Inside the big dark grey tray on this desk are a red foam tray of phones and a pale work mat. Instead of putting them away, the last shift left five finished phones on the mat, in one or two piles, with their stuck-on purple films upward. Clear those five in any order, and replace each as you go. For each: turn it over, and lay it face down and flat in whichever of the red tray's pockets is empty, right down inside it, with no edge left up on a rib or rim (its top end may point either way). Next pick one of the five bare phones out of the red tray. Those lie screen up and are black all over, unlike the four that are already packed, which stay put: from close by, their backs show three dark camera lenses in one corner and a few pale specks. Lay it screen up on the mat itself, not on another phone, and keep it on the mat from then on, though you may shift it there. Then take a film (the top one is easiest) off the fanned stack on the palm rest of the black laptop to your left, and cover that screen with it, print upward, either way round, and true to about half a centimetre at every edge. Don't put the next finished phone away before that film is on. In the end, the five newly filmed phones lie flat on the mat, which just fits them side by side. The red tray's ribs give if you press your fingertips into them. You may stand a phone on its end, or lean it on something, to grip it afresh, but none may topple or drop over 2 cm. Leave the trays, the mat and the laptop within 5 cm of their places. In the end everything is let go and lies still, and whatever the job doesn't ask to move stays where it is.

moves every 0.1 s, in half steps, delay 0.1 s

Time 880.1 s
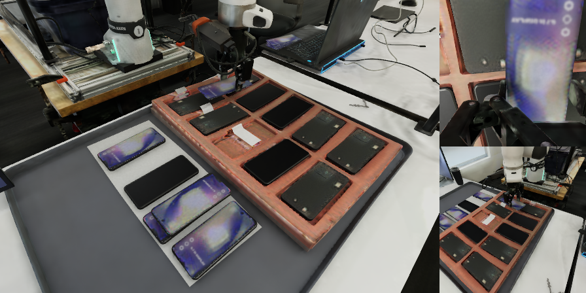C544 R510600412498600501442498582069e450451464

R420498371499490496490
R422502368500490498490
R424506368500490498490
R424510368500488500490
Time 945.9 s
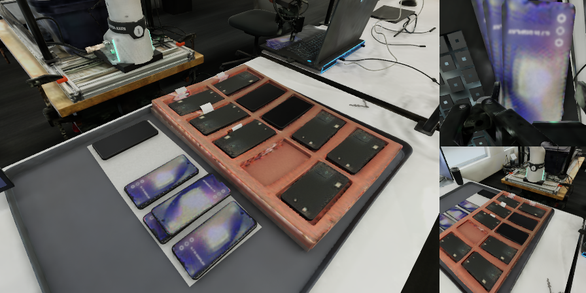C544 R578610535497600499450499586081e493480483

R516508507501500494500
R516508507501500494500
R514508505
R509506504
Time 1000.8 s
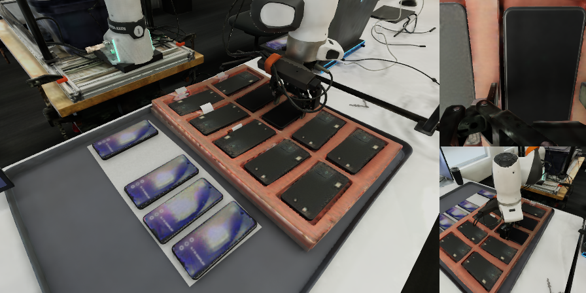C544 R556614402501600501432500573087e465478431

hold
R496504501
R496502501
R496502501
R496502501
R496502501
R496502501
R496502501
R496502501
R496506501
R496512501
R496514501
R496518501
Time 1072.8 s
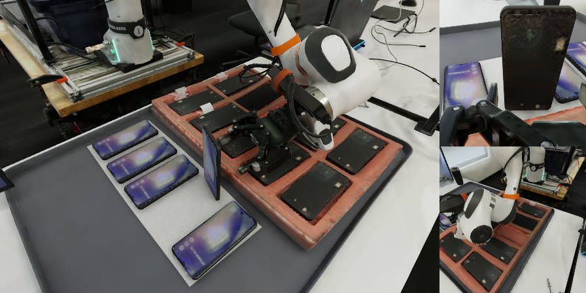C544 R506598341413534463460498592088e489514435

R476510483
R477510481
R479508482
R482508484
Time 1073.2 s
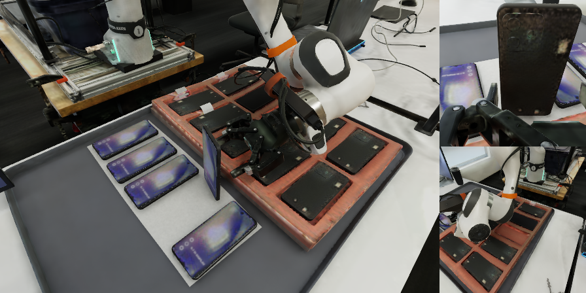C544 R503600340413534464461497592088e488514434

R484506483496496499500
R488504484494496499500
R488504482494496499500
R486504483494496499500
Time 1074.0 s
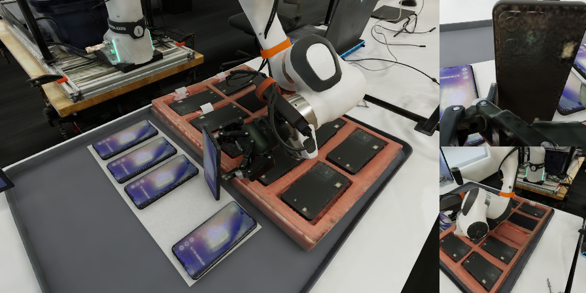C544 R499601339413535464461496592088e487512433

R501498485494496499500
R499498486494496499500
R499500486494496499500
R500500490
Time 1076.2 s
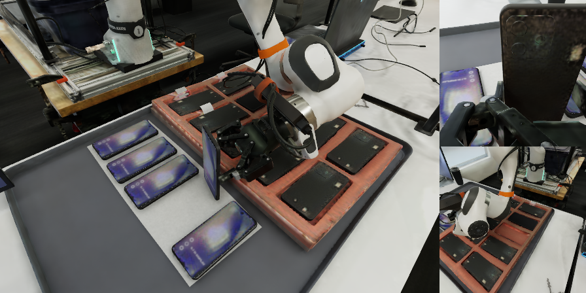C544 R499601337414534461459500591075e487511433

hold
hold
hold
hold
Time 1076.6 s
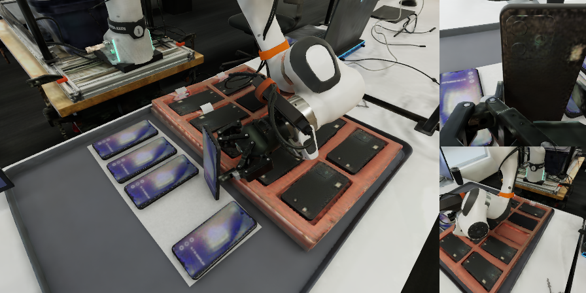C544 R499601337414533462459500591075e487512433

hold
hold
R500482500
R500462500
R503420503503498497490
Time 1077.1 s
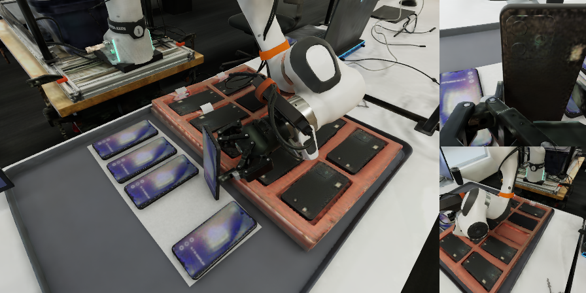C544 R499601337414533462460499592075e487511433

R506376507503498495490
R521366530510496483490
R531374554518494473490
R541418579524490463490
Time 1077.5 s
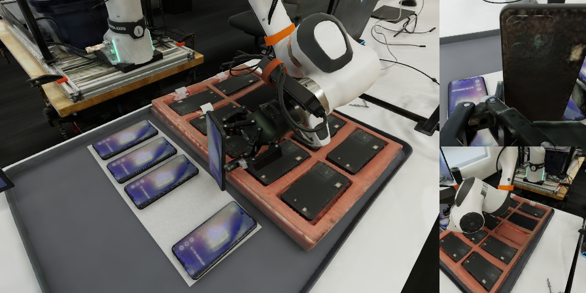C544 R503588338416540464460498592075e486503435

R547460588527488457490
R527486570521488468490
R522502567521488468490
R524510566522488464490
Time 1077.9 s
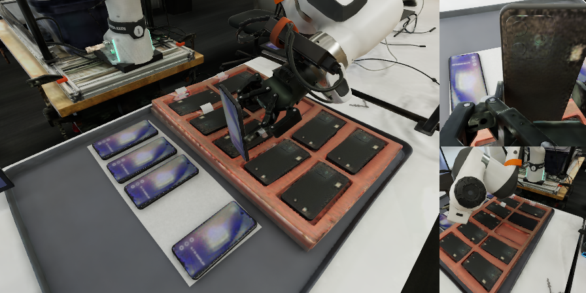C544 R512584348426558467456495590075e482489439

R516506552517490469490
R524500558519490467490
R532498566522488462490
R523494556517490469490
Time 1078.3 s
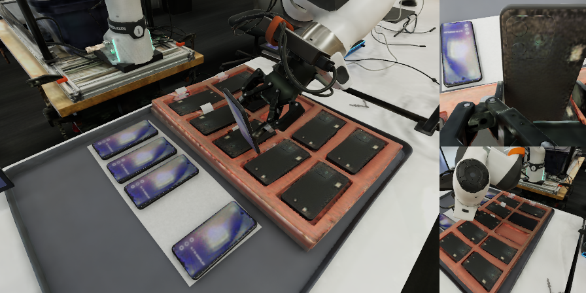C544 R518588355437572472453493588075e477482439

R527492563519490467490
R533496570520488462490
R523494556515490470490
R527494562517490467490
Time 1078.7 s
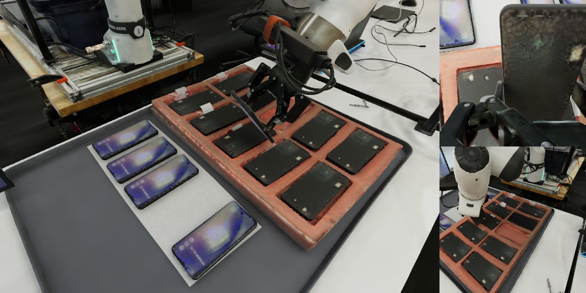C544 R525591363450584479449492585075e473477440

R533496570520490462490
R524494558515490470490
R525492564517490467490
R533494570518488465490
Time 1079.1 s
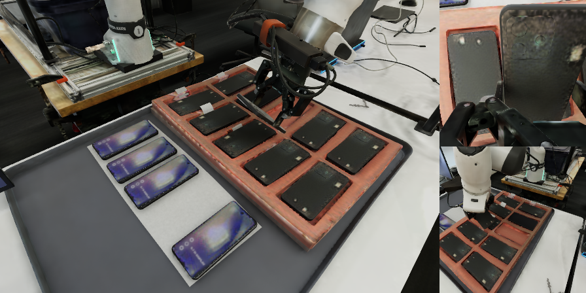C544 R531593370464592486445491583075e469473440

R524492558515490470490
R525492564515490468490
R531494571518490463490
R522490559514490470490
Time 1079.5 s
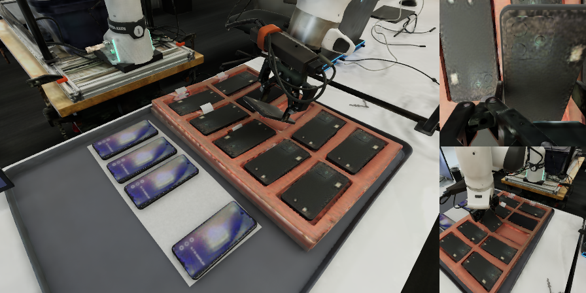C544 R539596379481598496441491581075e466471440

R523492562515490468490
R531492569517490465490
R522490559512492473490
R525492564513490468490
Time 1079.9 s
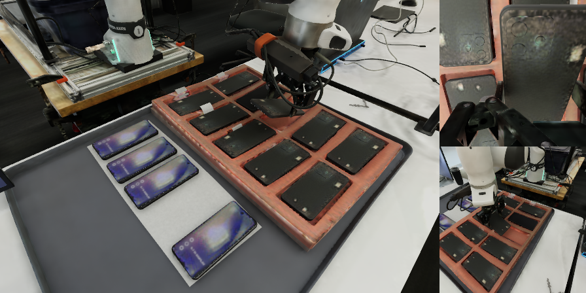C544 R545598387496600507438492578075e463470438

R531494571516490463490
R521490557512492471490
R519494555512492473490
R521496553510492473490
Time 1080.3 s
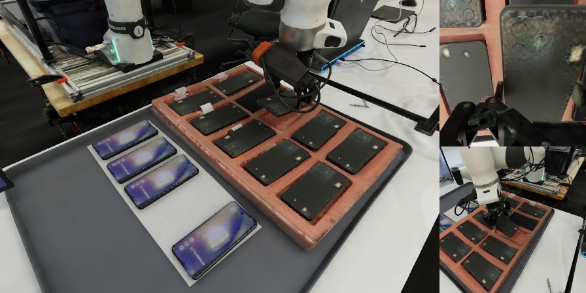C544 R551599394511598516435495576075e460470436

R524498552510492473490
R518508543507492478490
R510514533504494483490
R506516525501496487490
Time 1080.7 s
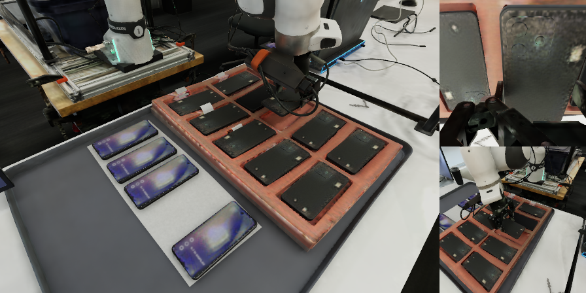C544 R555601400521595523433497574075e458471434

R503512522500496490490
R503508520500496490490
R500504518498496492490
R497504515497496495490
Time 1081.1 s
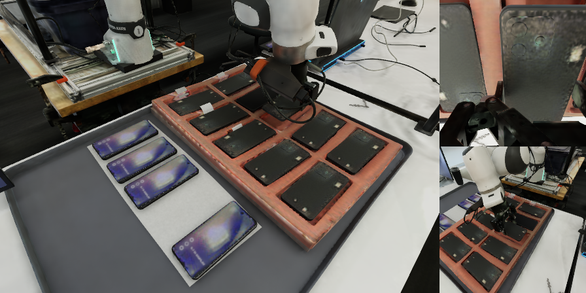C544 R556605401524594526432497574075e458473431

R494506512495498495490
R496502511495498497490
R494496510495498497490
R494492510495496497490
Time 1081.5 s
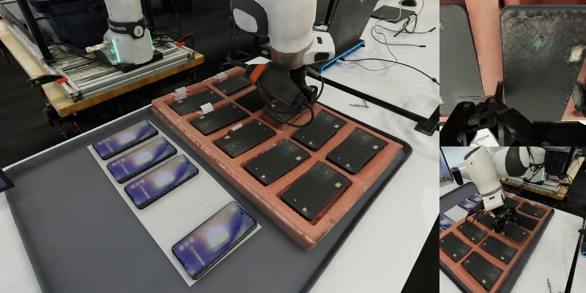C544 R556607402525593526433497574075e458475430

R496488507493496497490
R496486507493496497490
R496486507493496497490
R492488508496498499490
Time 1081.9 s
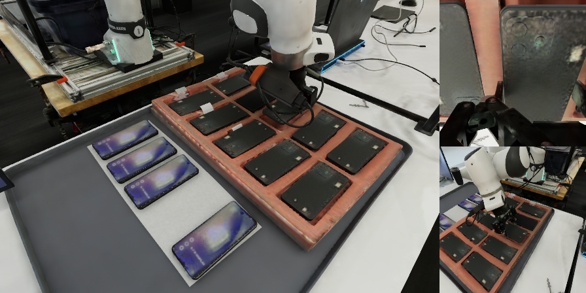C544 R557607402526593526432498573075e458475430

R489488507
R486488503
R490490500
R494494499
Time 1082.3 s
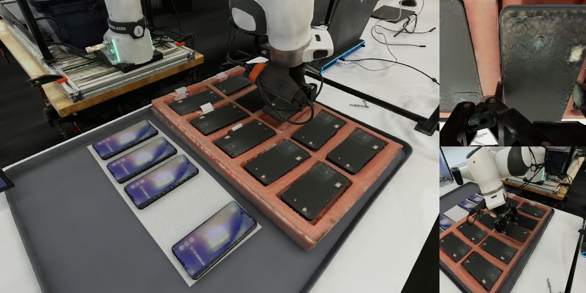C544 R556606403526593525432499573075e457473431

hold
hold
R501504498
R501504498
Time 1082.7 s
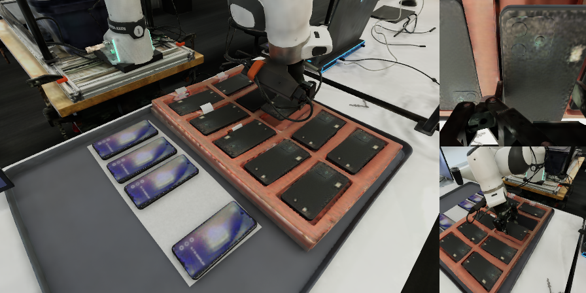C544 R555605403525594524431500573075e457472431

R501504498
R501504498
R502504500
R504504499
R504504499
R504504499
R507512503
R511516504
R514518505
R515518503
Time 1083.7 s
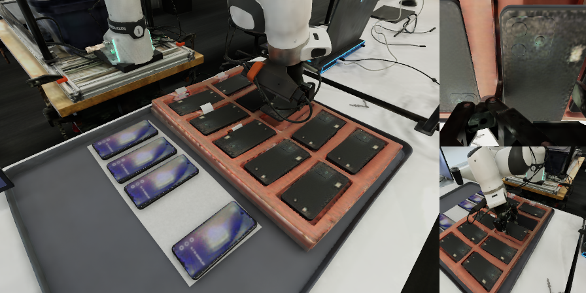C544 R555607404525594525431499573075e457473431

R517518502
R516516500
R516516498
R516516496
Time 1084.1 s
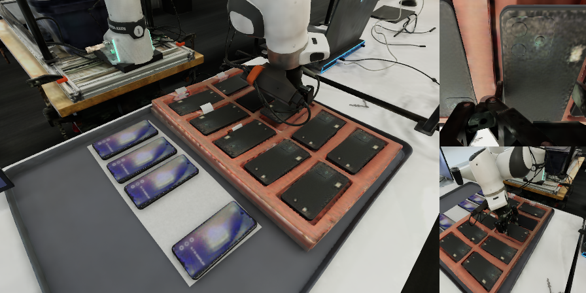C544 R555610405525593525431499573075e458475430

R513516495
R513512495
R513508493
R513506493
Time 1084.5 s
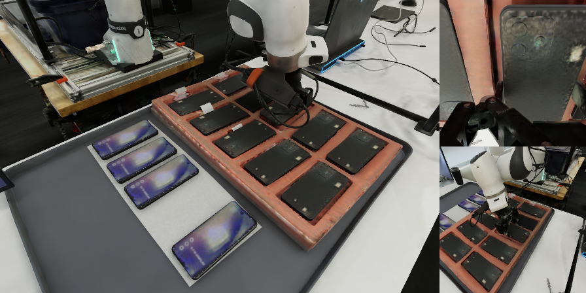C544 R555611405525593525431499573075e458475429

R513504493
R513502493
R513502493
R513502495
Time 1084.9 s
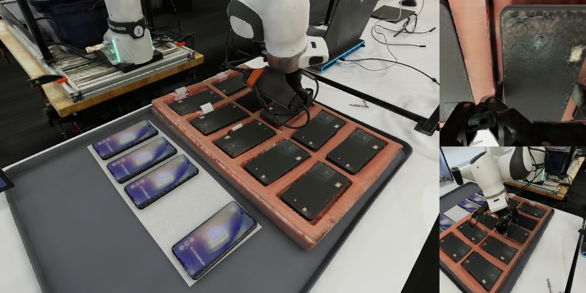C544 R556611404525594525432499573075e459476429

R510502498
R504502499
hold
hold
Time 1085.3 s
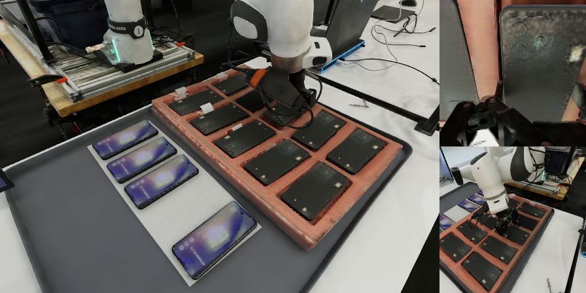C544 R557611404525594524432500573075e460476429

hold
hold
hold
hold
R499498502500500498514
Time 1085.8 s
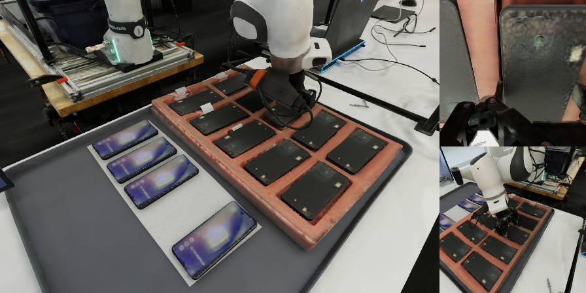C544 R557611404525594524432500573075e460476429

R499498502500500498506
R499498502500500498506
hold
hold
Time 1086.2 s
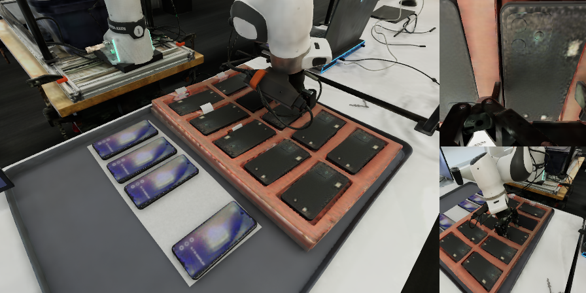C544 R557611404525594524432500573081e460476429

hold
R497500503
R495500503
R495500503
R495502503
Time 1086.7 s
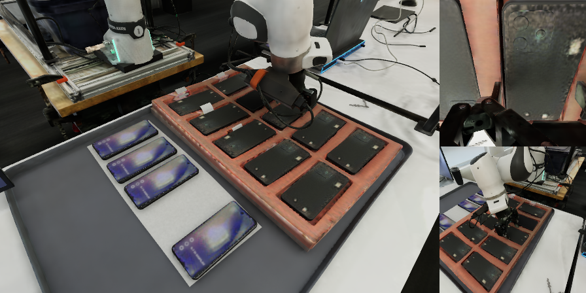C544 R558611404526594524432500573081e460476429

R497500503
hold
hold
hold
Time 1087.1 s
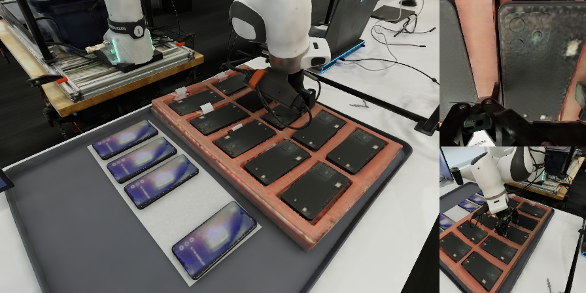C544 R557611404526594524432500573081e459476430

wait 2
R498490499
R496480501
R493462504499498502507
R488446511497500505507
R467452533491500514505
R445462554485502524500
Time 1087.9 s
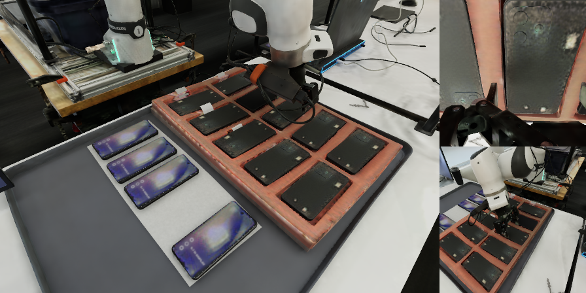C544 R556606405525594521431503572088e458471434

R435474563484504526500
R427484566479504532500
R430488560476504530500
R436490550475506526500
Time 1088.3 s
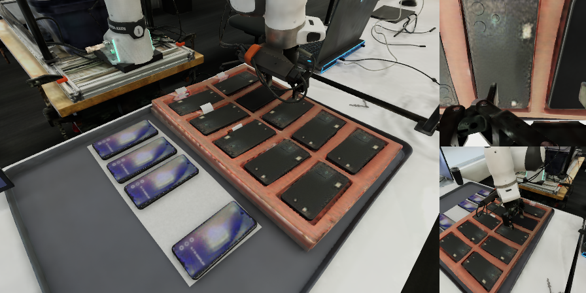C544 R549604414514598514431500572088e459464442

R451492534480506519500
R460494524483506516500
R467498516485506514500
R472500513486504511500
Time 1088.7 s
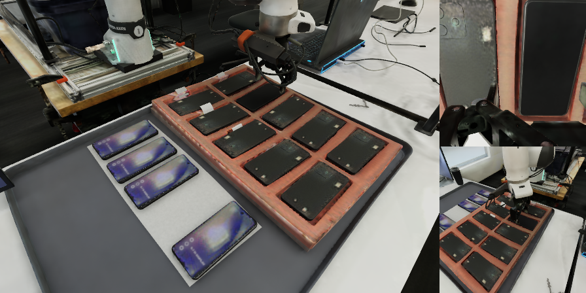C544 R542604420506600507431499572088e459460450

R478502513488504509500
R484500512488504509500
R491498506491504506500
R498504500493504504500
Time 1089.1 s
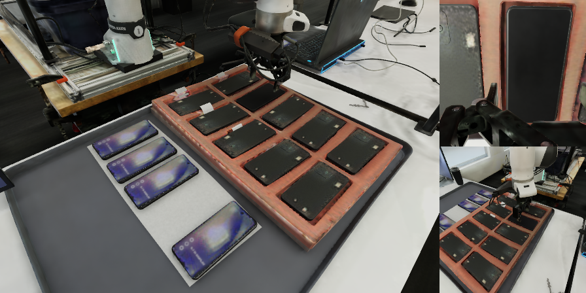C544 R538604423502600503431499573088e459458453

R501508496494504501500
R503514493494504501500
R503514495494504501500
R505512497496504501500
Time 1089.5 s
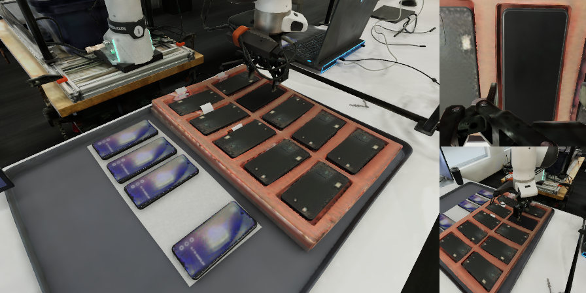C544 R537605423501600502431499573088e459458453

R509510496
R511508495
R511508495
R511508495
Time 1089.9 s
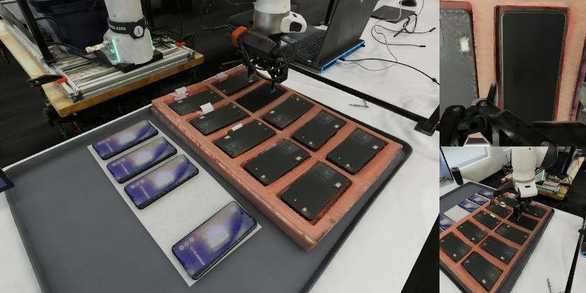C544 R537605423501600502432499573088e460458453

R512508497
R510506498
R509504496
R507502494
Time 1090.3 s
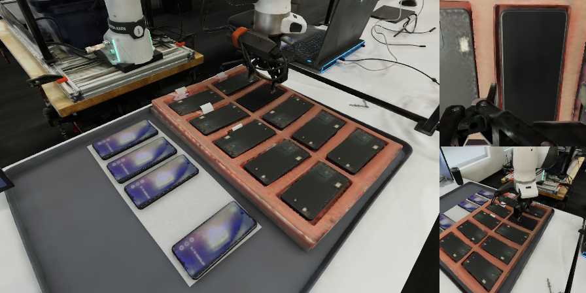C544 R538606423501600501433500574088e461459453

R505502495
R503500497
hold
hold
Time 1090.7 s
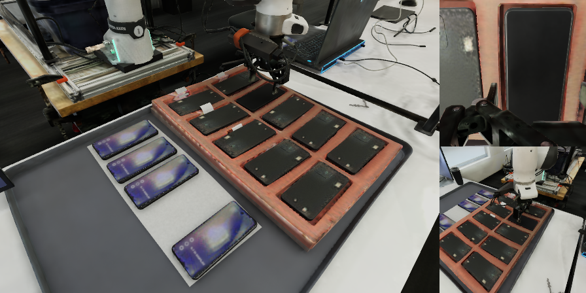C544 R539607422501600501433500574088e461459453

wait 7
R496510501
R494520499
R494520499
R496524499
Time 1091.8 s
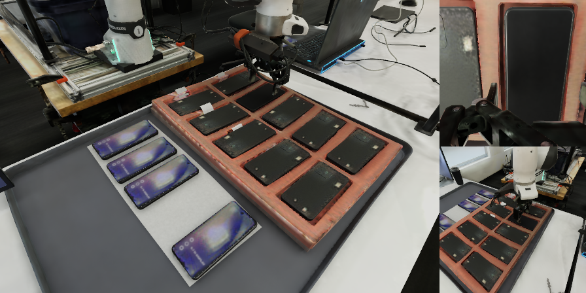C544 R538608422500600501432500574088e461460452

R500524498
R503520497
R507520496
R509522494
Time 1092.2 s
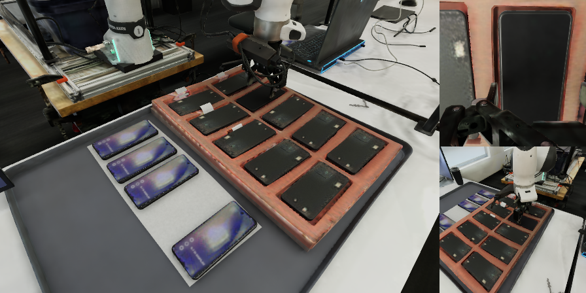C544 R537610423499600501432498573088e463461451

R509520494
R509520494
R509522494
R509518496
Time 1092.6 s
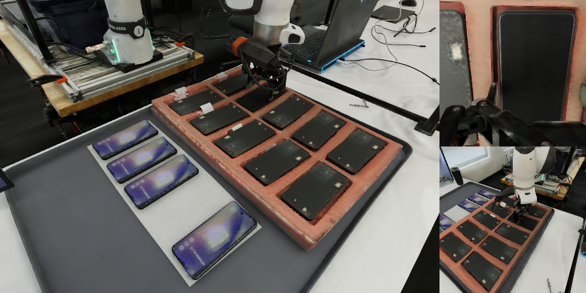C544 R537613422499600501432498573088e464462450

R509512496
R509508496
R509506496
R509506496
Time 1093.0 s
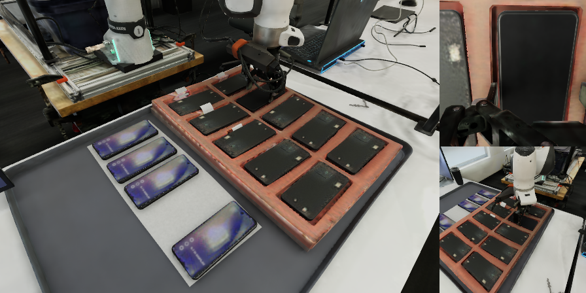C544 R537614423499600501432498574088e464463450

R509506496
R509506496
R509504496
R507504496
R500504500
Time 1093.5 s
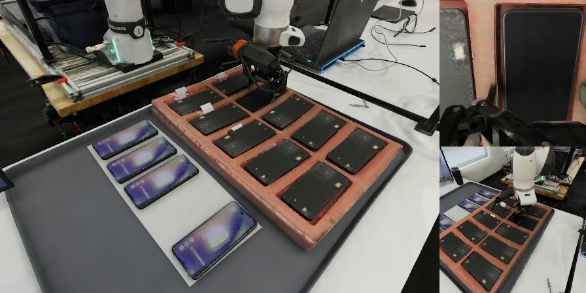C544 R538614422501600501433500574088e465463450

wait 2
R500508500
R500514500
R500516500
R500514500500500502460
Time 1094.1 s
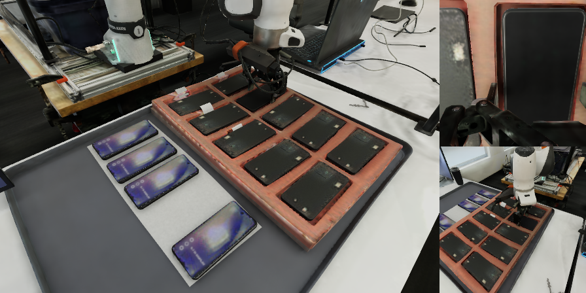C544 R538615422501600501433500574088e465463450

R500512500500500502460
R500510500500500502460
R493510504500500502469e503504497
R493512504500500502469
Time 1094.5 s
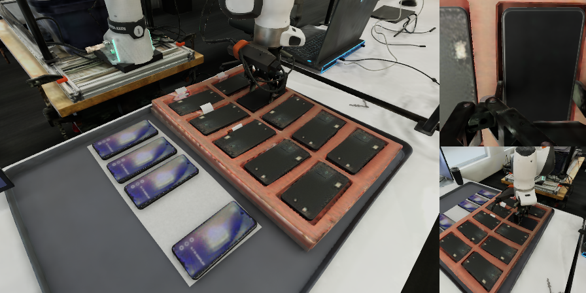C544 R539614422501600500432501574075e465463450

R493510504502500501469
R493510504
R493510504
R493510504
R493510504
R493510504
R493510504
R493510504
R493510504
R493510504
R493510504
R493510504
R493510504
R493510504
R493510504
R493510504
R493510504
R493510504
R493490504
R495472503
R487438487
R479406470
R456412428
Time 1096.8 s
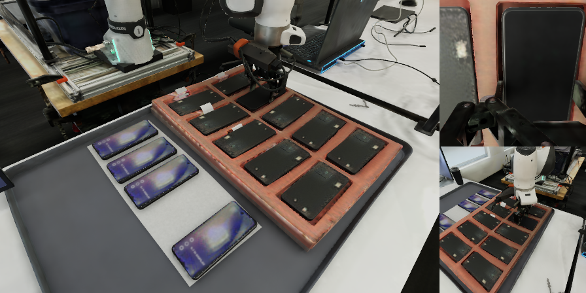C544 R539611421501600500433501574075e463462450

R434426392
R413448375501500504490
R406466372
R409474375
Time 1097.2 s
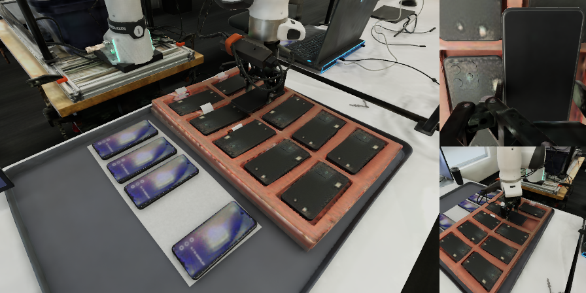C544 R530605402501600498434502575075e457460448

R416474378505496503490
R425478380504496501490
R428480379506496501490
R430482379506498501490
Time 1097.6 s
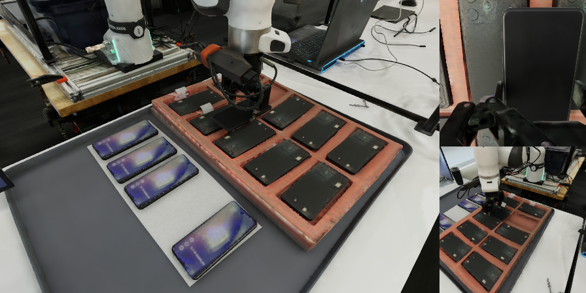C544 R517604382500600496434503575075e452461443

R430484377506498501490
R431484374508498500490
R431484374508496500490
R435482373508496500490
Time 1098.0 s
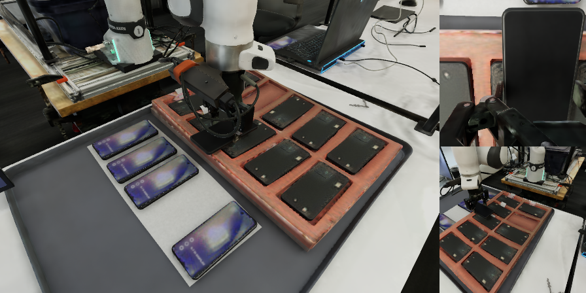C544 R505604361499600496435503576075e449465436

R437482373508496498490
R444484384508498498490
R450484393507498496490
R459484411509496496490
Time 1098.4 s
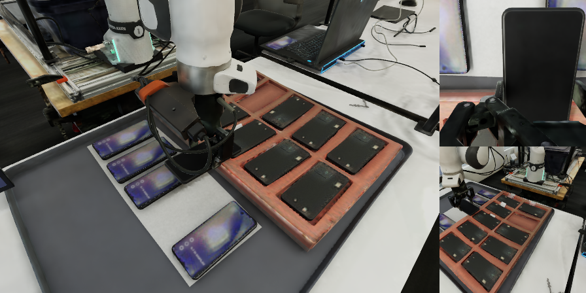C544 R495604342498600495435502576075e446471428

R468482423509496496490
R471486431509496496490
R474488434509496496490
R483504453509496494490
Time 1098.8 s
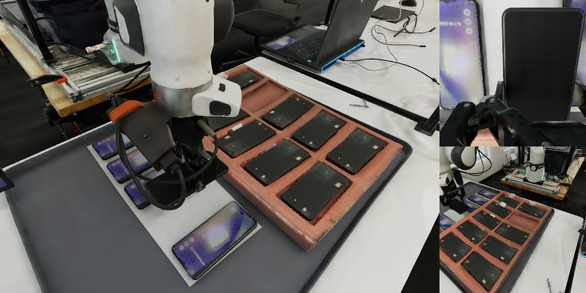C544 R488605330497600495435502576075e444477422

R490520467509498494490
R501534487509498494490
R508540500509496494490
R513532503507496494490
